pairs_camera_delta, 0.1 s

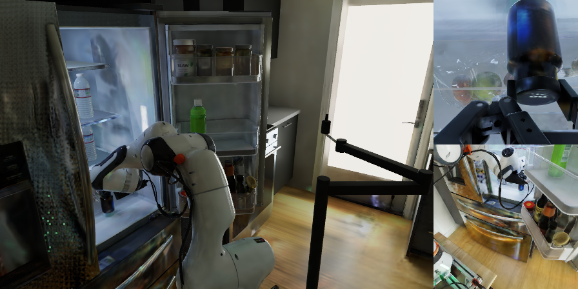R -494 210 1384, -53 55 65, -62 27 -74, 42. Camera 789, 0 -94 -34

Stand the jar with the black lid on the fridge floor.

position x=-4 y=+7 z=+15 rotation rx=-0.5 ry=+0.9 rz=+0.0 grip=-40
